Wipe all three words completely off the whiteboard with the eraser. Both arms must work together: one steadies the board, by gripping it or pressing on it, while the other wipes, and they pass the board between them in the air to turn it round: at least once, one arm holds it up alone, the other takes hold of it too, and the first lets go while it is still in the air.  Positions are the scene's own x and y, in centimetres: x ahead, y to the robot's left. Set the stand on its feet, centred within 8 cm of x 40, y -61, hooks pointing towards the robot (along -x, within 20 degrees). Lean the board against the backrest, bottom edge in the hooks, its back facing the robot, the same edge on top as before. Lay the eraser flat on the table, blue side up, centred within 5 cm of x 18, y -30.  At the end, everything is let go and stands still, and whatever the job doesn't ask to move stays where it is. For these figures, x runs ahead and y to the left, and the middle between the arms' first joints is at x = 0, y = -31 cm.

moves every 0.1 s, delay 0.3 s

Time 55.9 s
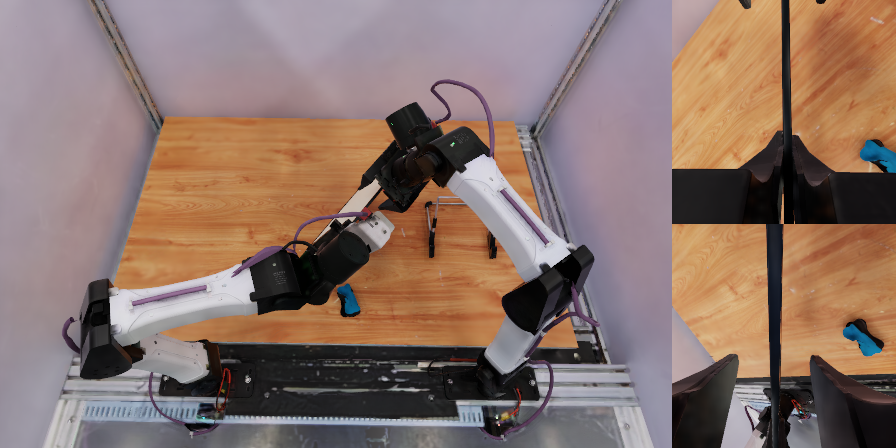C559 R524677375469586541572550451055 L507678351534544583571546447005

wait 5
R500500499500500499460
R500500499500500499460
R501500500500500500460
R501500500500500500484
R501500500500500500490
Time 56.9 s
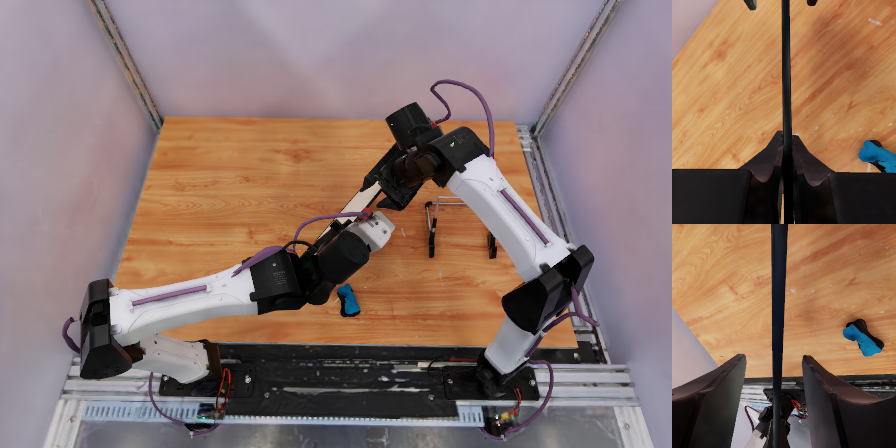C559 R524677375469586541572550451017 L507678351534544583571546447005

hold
hold
hold
L500501500499500501540
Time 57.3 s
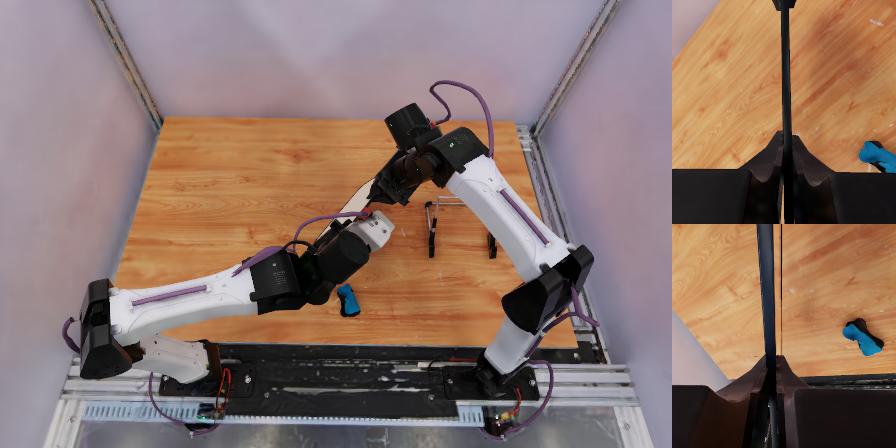C559 R524677374470586541571549450005 L507678351534544583571546447005

L500501500499500501540
L500501500499500501535
R499498501 L500502499
R499497501 L499502499
R499497501 L499502499
R498497501 L499502499
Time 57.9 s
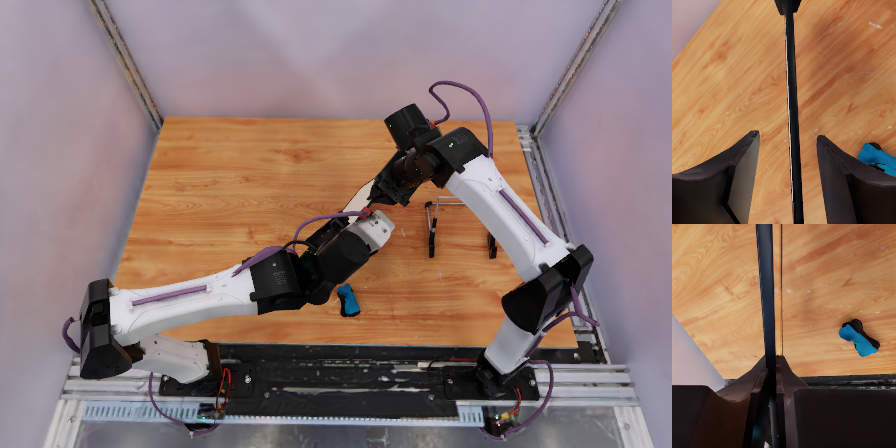C559 R524678374470586541573548451005 L508677351534543584572546447044

R498497500 L502490492
R498498501 L505476484
R499498501 L507466479
R500498501 L502461478500499500500
R499498501 L494464481500498501500
R499498501 L489474487500497502500
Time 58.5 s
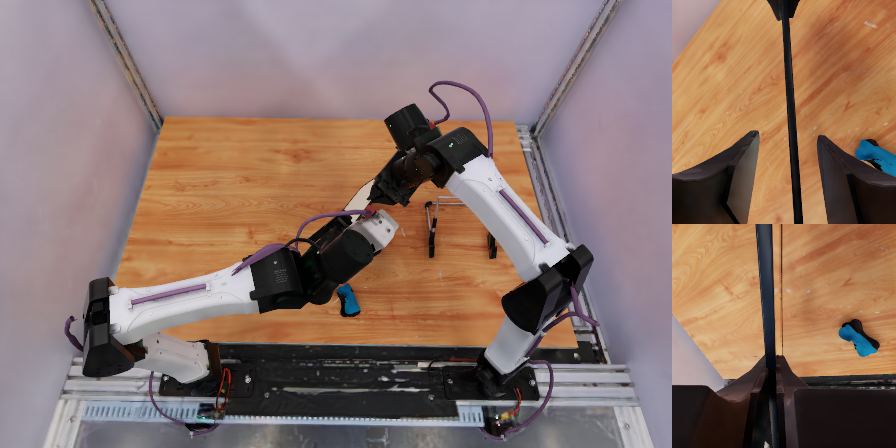C559 R524678374470586541573548451005 L511671348537544582570545445044

R505496498502495498496 L479478500500499500500
R512495494503490495496 L470482511500501497500
R515494492504486494496 L467482516500503496500
R520492488505482492496 L462480520500506491500
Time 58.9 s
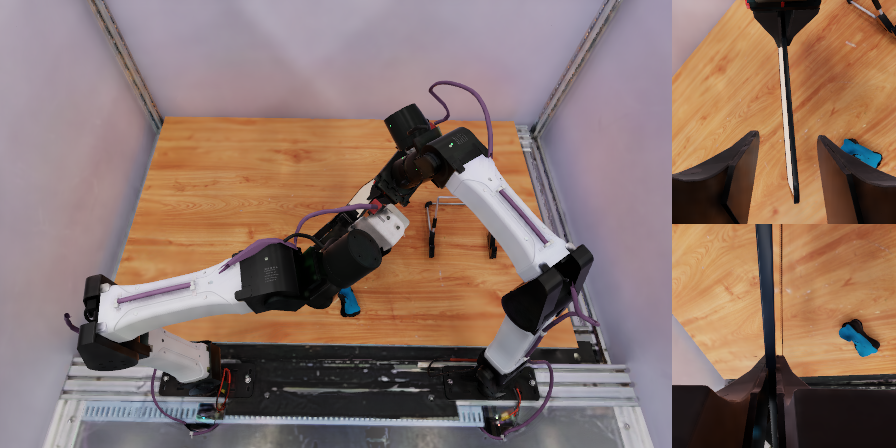C559 R524678374470586541573548451005 L512659343540543581571542443044

R523489486505480491496 L464484520500509489500
R522487484505481492496 L474493518499511491500
R524484481506479492496 L479501518499514490500
R525480480507476492496 L483506518500517487500
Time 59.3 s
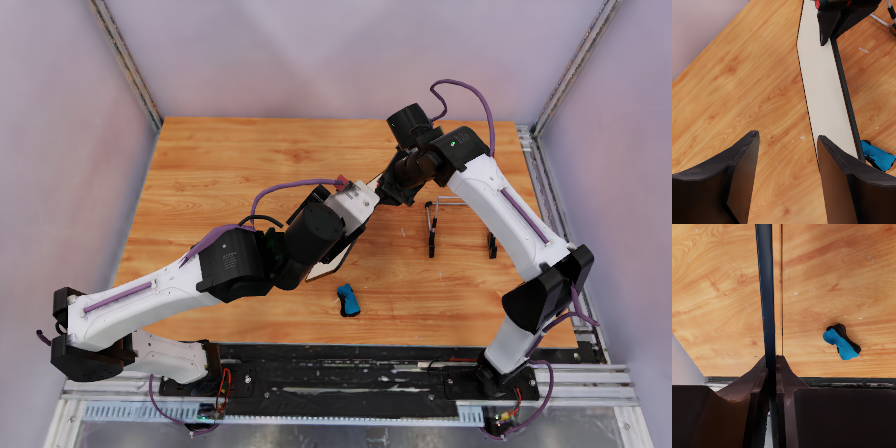C559 R527679374471587539582544462005 L499652349543540581574535443044

R522481482506480494496 L490511513500516489500
R523482482506479493496 L490510511501518486500
R523483481506477492496 L493508510502521483500
R520484483506480493496 L495510510502519485500
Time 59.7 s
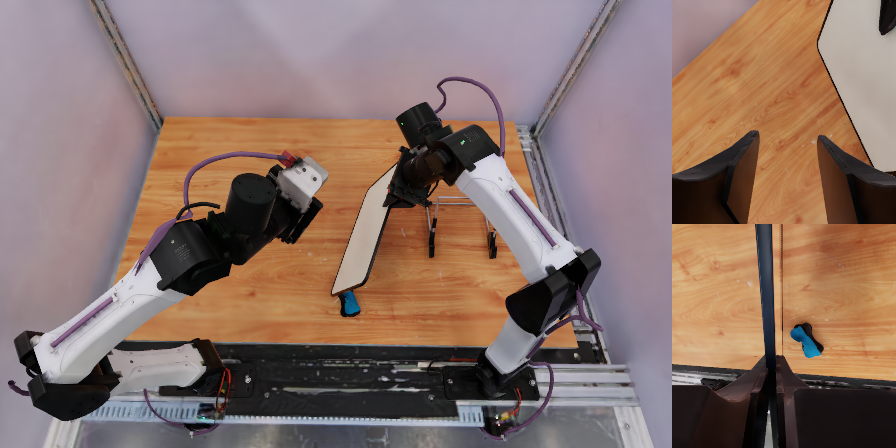C559 R533678370472589537590538479005 L485655358549538579576526440044

R522483482506479492496 L491510511503520485500
R522483481507477492496 L495507509505523483500
R520485483506480493496 L496507507505521485500
R521486483506479492496 L490508508505520484500
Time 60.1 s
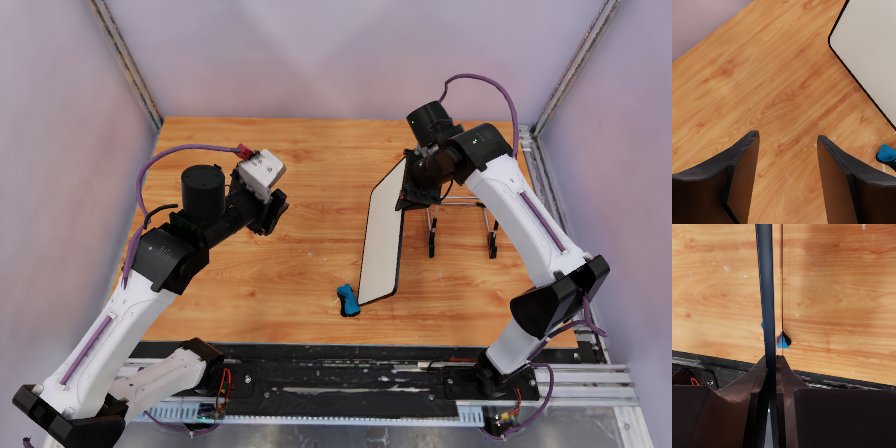C559 R538677368472589535595531496005 L478659363560532573573514434044

R522487482506478492496 L492506507506523482500
R519489484505480492496 L493506507505521484500
R521489483505478491496 L499505503503516489500
R522491481506476490496 L510499494503514494500
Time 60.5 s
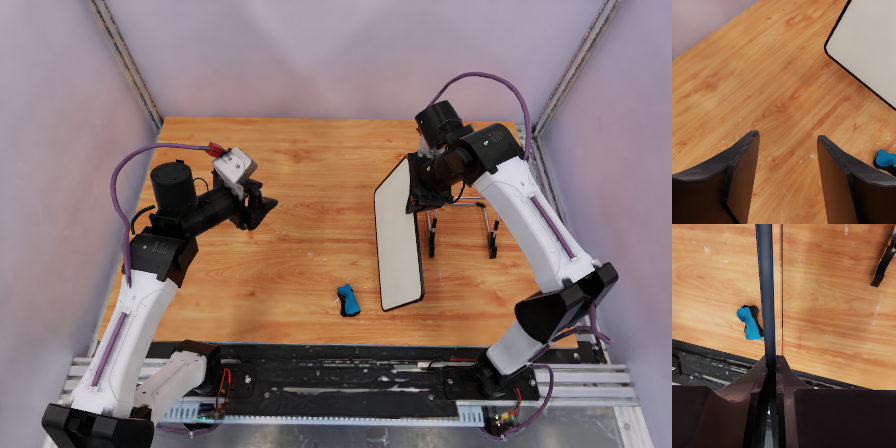C559 R543675365473590534596524514005 L471663368572520567567505426044

R523492480506473489496 L511499491503511497500
R525493480507472488496 L507498491503507498500
R525497479506471487496 L505501493502505498500
R524502479505471485496 L505503494501504499500
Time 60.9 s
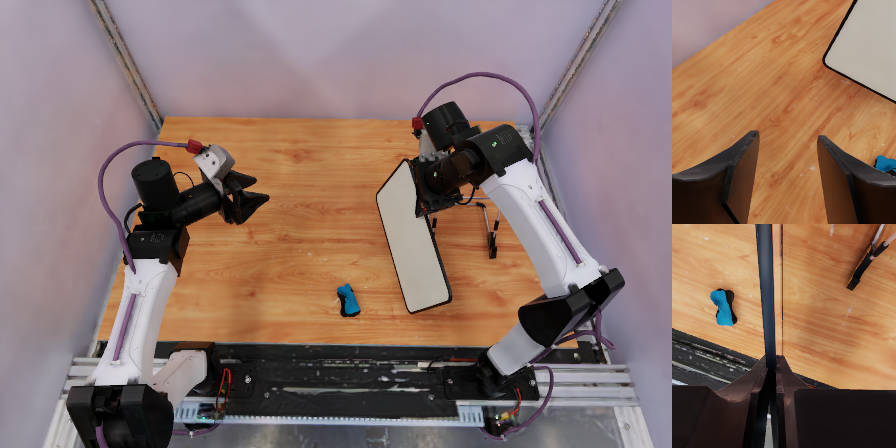C559 R547673363473590534593515534005 L469664371579513560560500420044

R523504481504470484496 L503503495
R522504482505470484496 L502503497
R521504482505470484496 L500502499
R522504482506470484496 L500502500
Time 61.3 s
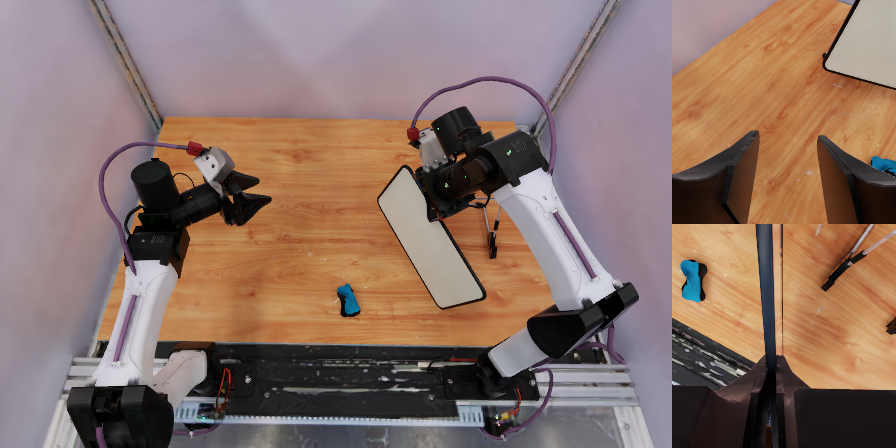C559 R551672359473590534584505554005 L470664369581511557558501418044

R522503483506470484496
R521503483506470484496
R520503484506470483496
R520504484506470483496
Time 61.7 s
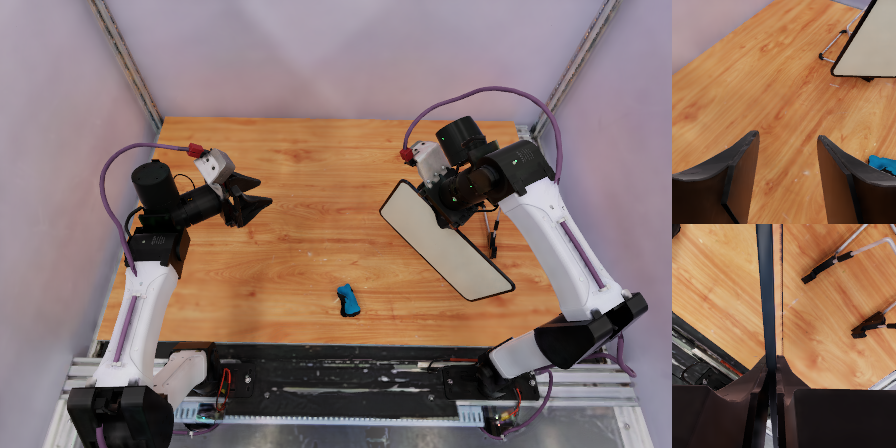C559 R556674356476592532565491575005 L470664369582511556556501417044

R520505484506470483496
R521505485506470483496
R521504487506471483496
R520503490506471484496
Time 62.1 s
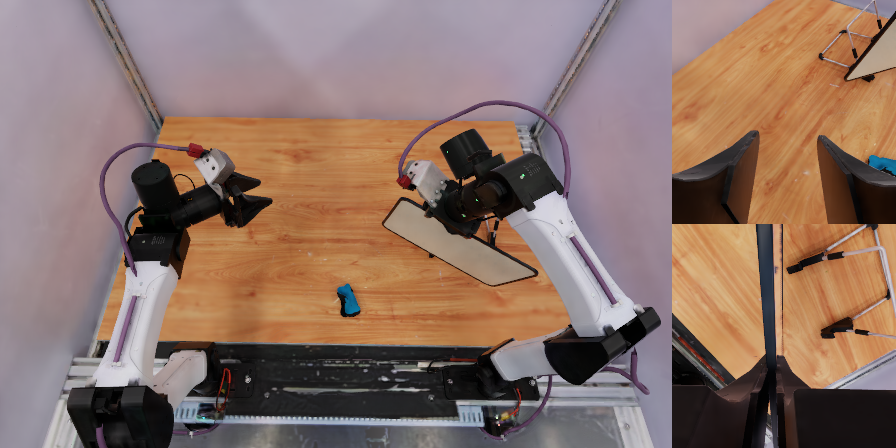C559 R560675352478592532543480588005 L470664369582511556556501417044

R521504499504475485496
R522505507501479487496
R523506517498485490496
R522508522495490493496
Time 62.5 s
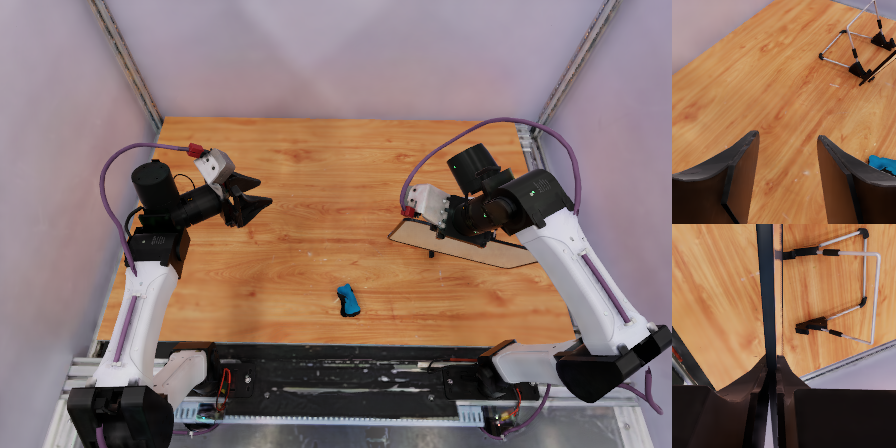C559 R564676350480592532517471594005 L470664369582511556556501417044

R517507522493492495496
R508502513495492497496
R506498508497493498496
R506497505497494499496
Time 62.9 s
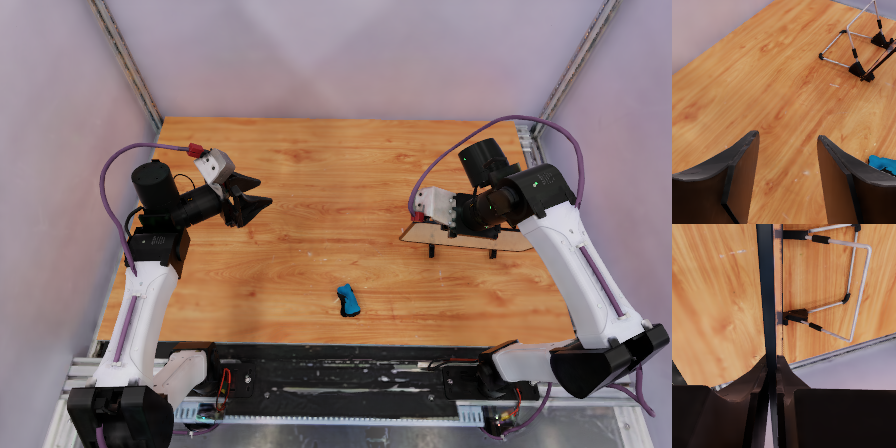C559 R571679357485595529509472596005 L470664369582511556556501417044

R508498506496495499496
R508500507496496498496
R507501504495496498496
R506500502496496499496
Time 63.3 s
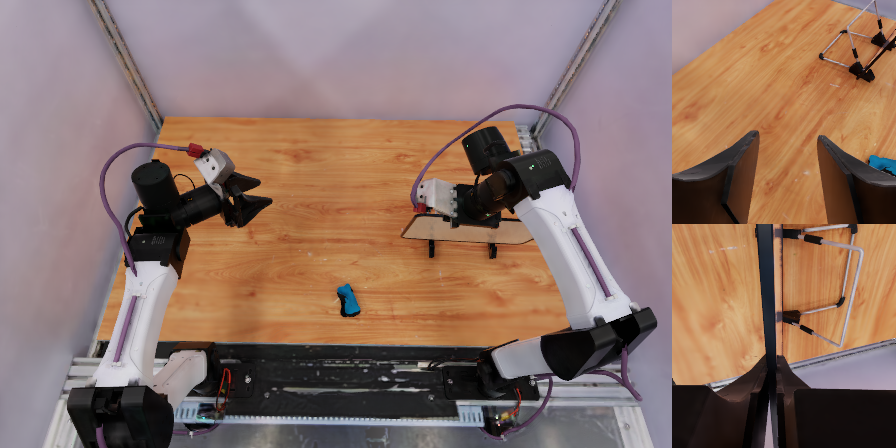C559 R572678361484595527506474596005 L470664369582511556557501418044

R507498502496497499496
R507499502496497499496
R505499500496497499496
R504499497497497499496
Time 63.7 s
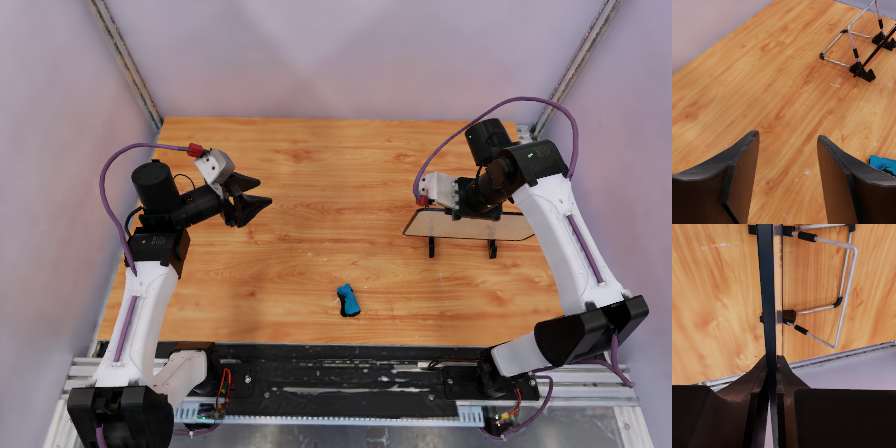C559 R573679364484596525505476597005 L470664369582511557557501418044

R503499494497497499496
R503498494498497499496
R503498494498497499496
R503498494498498499496
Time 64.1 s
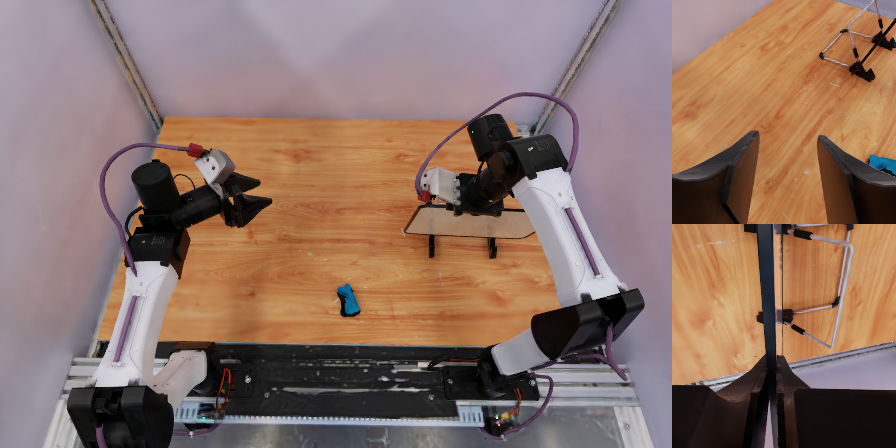C559 R574679365484596524505477597005 L470664369582511557557501418044

R503498494498498499496
R502498496
R501499497
hold
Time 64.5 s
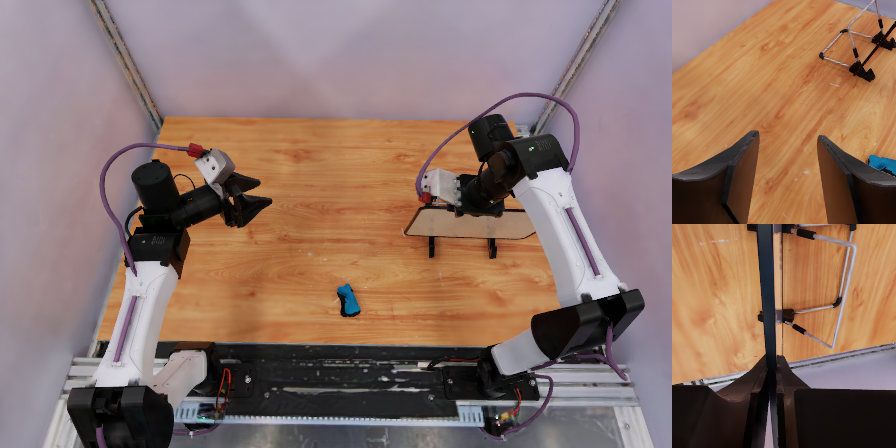C559 R574679365484596522503478598005 L470664369582511557557501418044

hold
hold
hold
hold
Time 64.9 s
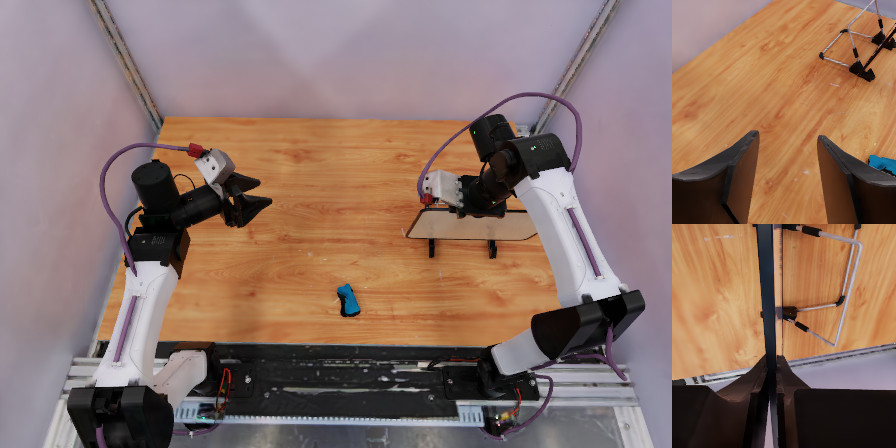C559 R575679364484596521502479598005 L470664369582511557557501418044

R500506504499501499496
R500511506
R500512506
R500516506498501498496
R500518505497501498496
R501519505496501498496
R501517504497501499496
R501516503497501499496
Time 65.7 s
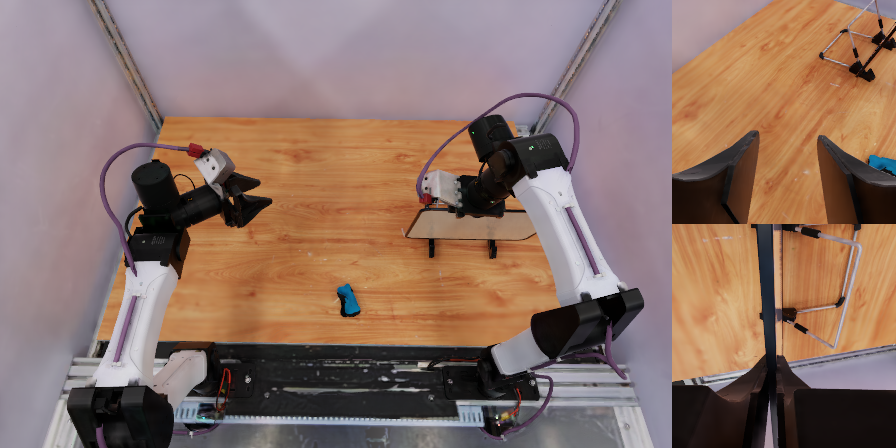C559 R574680364484597520502480598005 L470664369582511557557501418044

R501516502496501499496
R501517501495501499496
R501516501496501499496
R501514501496501499496
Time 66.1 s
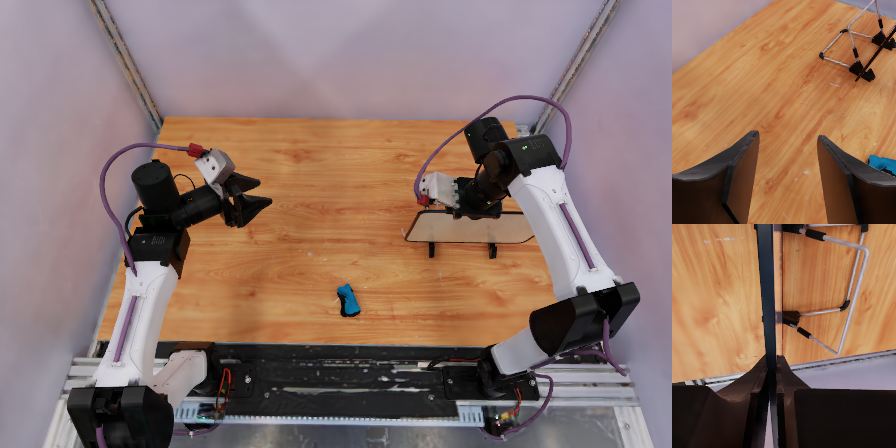C559 R574683365485597518502482598005 L470664369582511557557501418044

R501510500
R501509500
R501509500
R501508499
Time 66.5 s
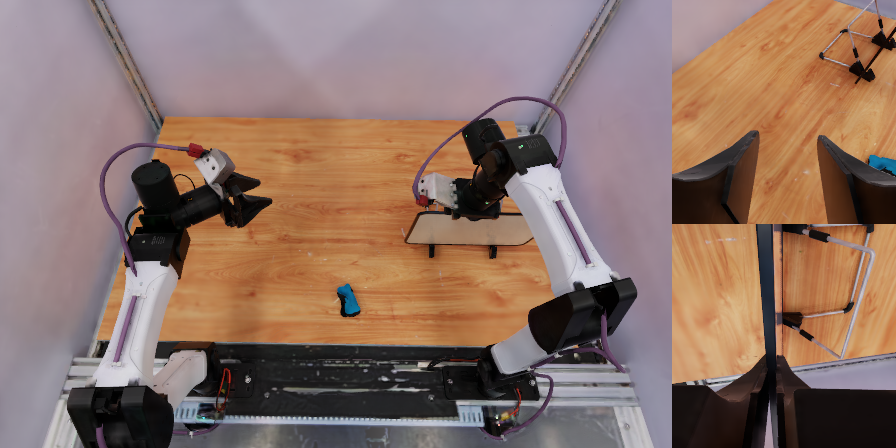C559 R574685365485598517502484599005 L470664369582512557557501418044

R501508499
R501506499
R501504498
R500504498
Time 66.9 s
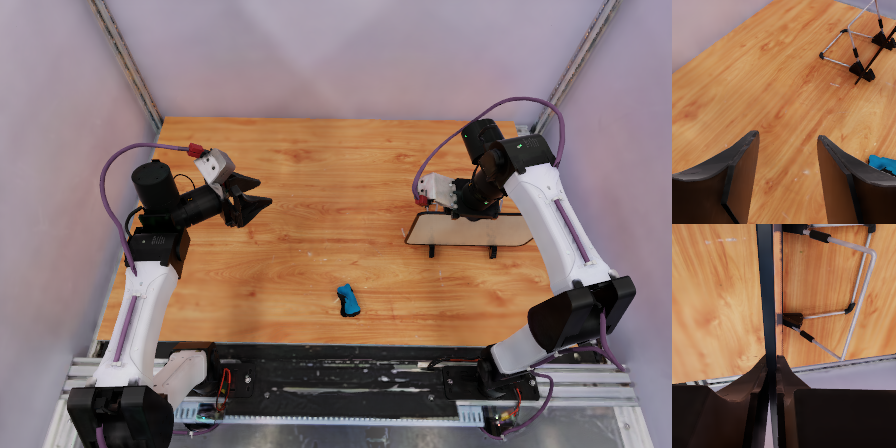C559 R575686366485598516502484599005 L470664369582512557557501418044

R500504498
R500504498
R500504498
R500504498
R500504498
R500504498
R500503499
R500503499
R500503500499500500514
R500503501499500500509
R500501507499500500508
R500494515
R500489524
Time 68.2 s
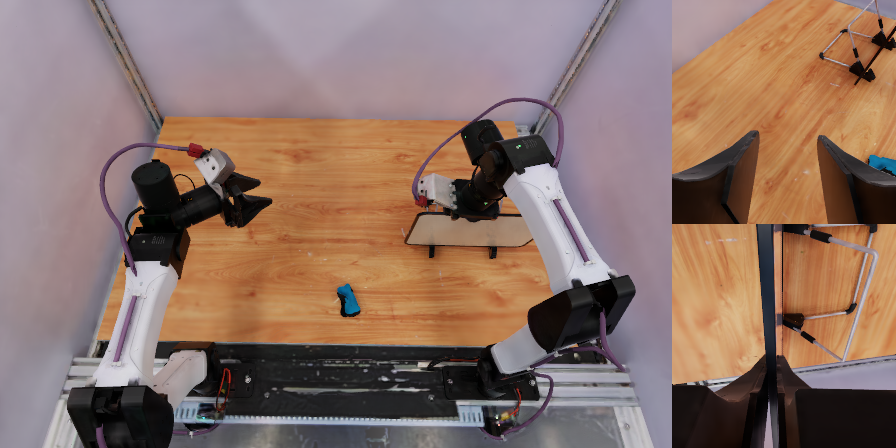C559 R575688365486598514502486599015 L470664369582512557557501418044

R500485531504499501500
R500485536505499501505
R500487537504498501505
R500490536503498501507
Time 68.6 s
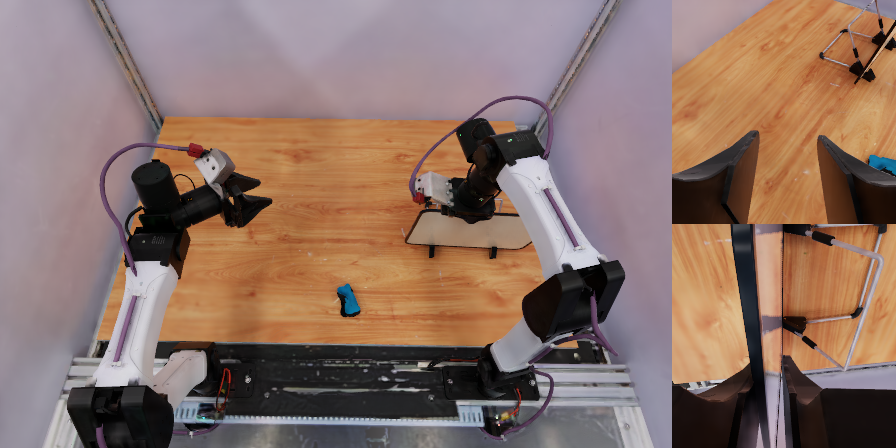C559 R575689371487598512504488599014 L470664369582512557557501418044

R500493536503498501500
R500496534503498501507
R500498533502497502505
R500499530502497502507
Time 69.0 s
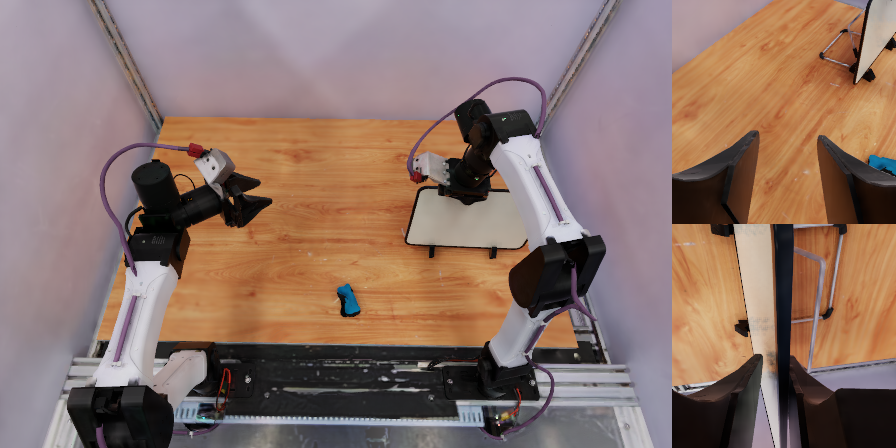C559 R575690384487598514504487599021 L470664369582512557557501418044

R499500529502497502500
R498500522502498502505
R498498518503498502500
R498497514503498502500
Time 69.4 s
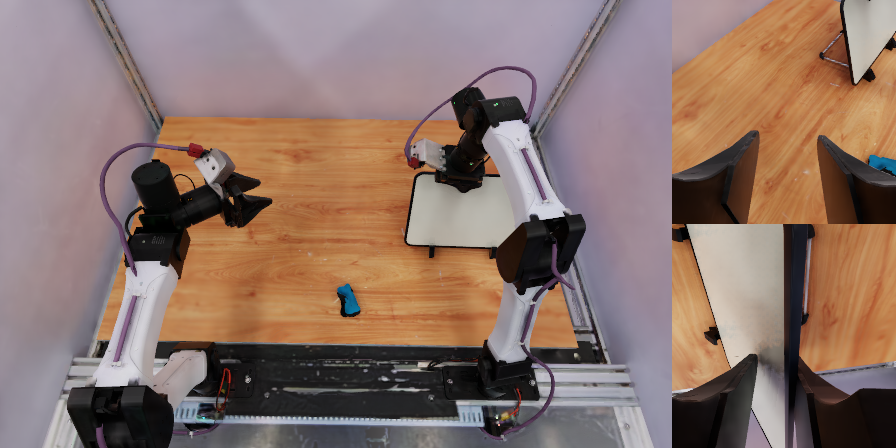C559 R576694395487598513504487599029 L470664369582512557557501418044

R498496514503498502500
R498493511503498502514
R498490507503498502514
R498475502508498502510
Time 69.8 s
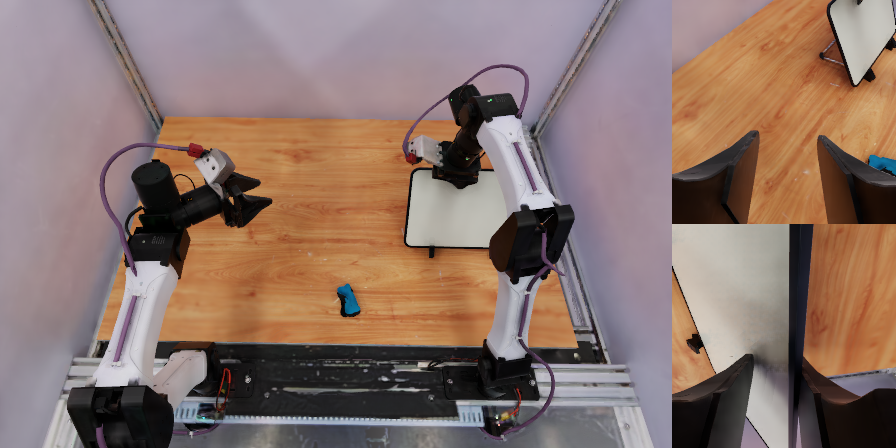C559 R575697399487598513503487599033 L470664369582512557557501418044

R497458501514498502500
R497444494520498502500
R498432485524498501500
R498424470527498501500
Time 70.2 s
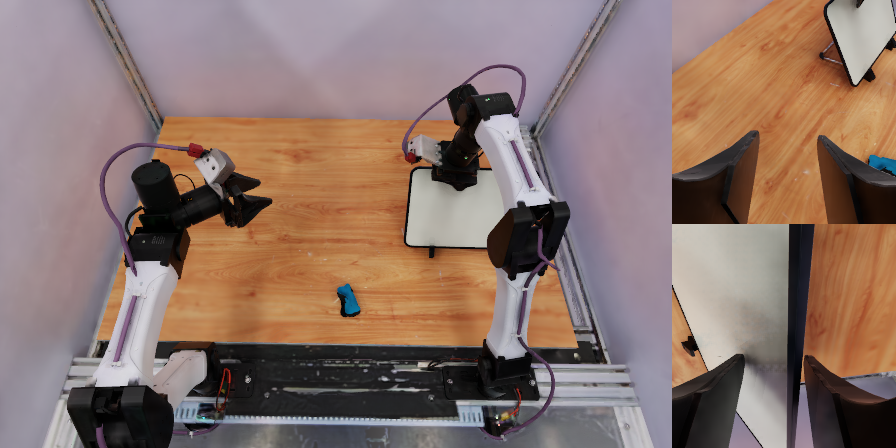C559 R576698400487598513503488599046 L470664369582512557557501418044

R498421463529499500500
R495441473522499500500
R494459488516499500500
R496478503510500501500
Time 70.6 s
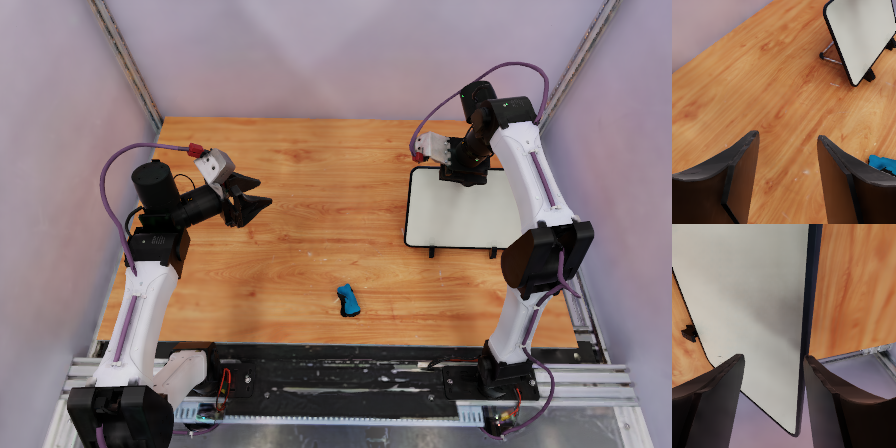C559 R577683392487594530503470595046 L470664369582512557557501418044

R497491507505500500500
R497492505504500501500
R497490505504500501500
R497490504504500501500
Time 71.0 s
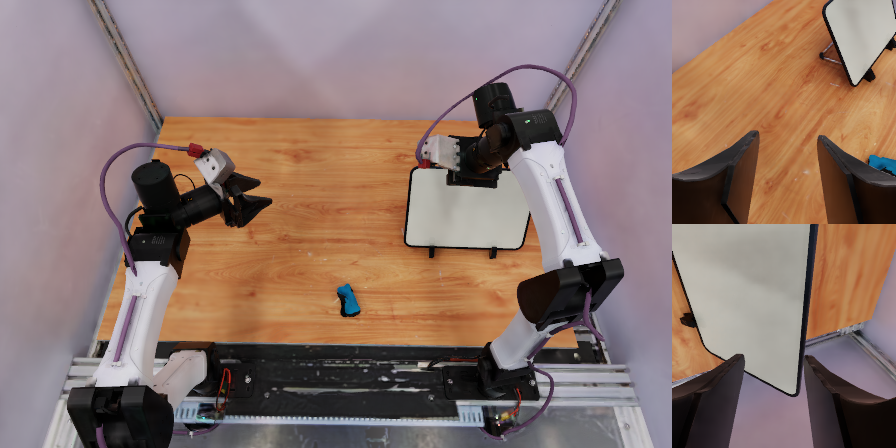C559 R576675388486591539502461592046 L470664369582512557557501418044

R497491503504500500500
R497491503504500500500
R498492502
R500493501
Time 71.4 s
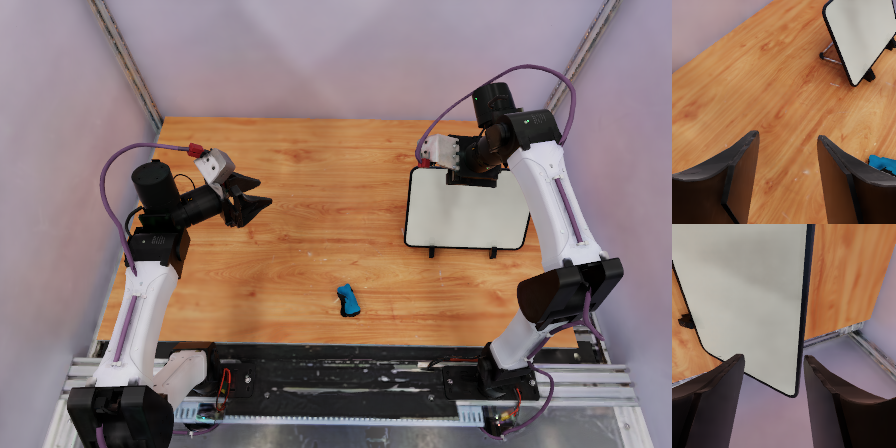C559 R576675388486590540503460591046 L470664369582512557557501418044

R501496500
R501498499
R501499498
R501499498
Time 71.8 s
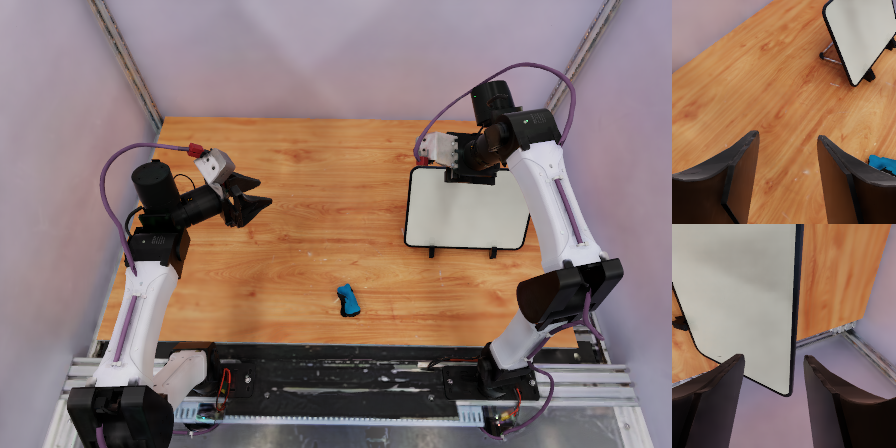C559 R575673389486589543502457590046 L470664369582512557557501418044

R501499498
R501499498
R501499498
R501499498
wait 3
R500503500
R500503500
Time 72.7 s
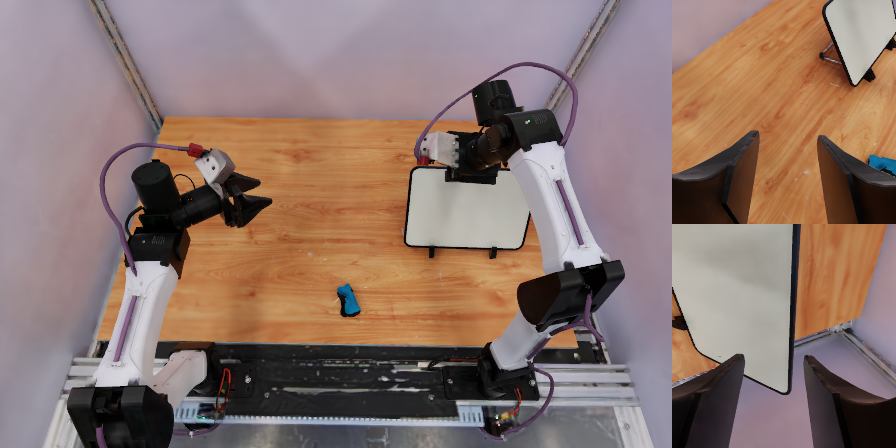C559 R576672389486589544503456590046 L470664369582512557557501418044

R500503500
R500503500
R500503500
hold
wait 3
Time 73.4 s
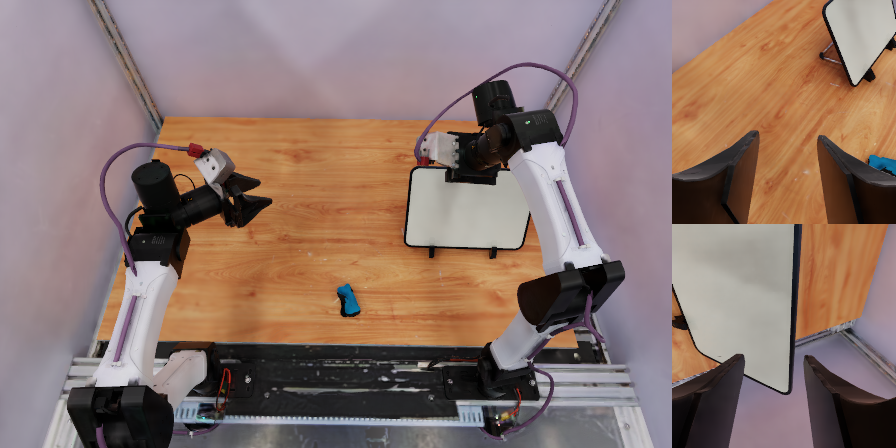C559 R576673389486589543502457590046 L470664369582512557557501418044

hold
hold
hold
hold
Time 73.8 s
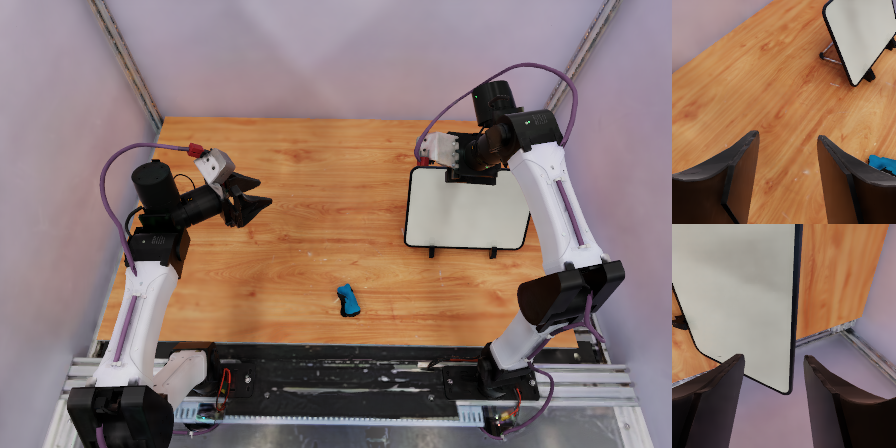C559 R576673389486589543502457590046 L470664369582512557557501418044

done
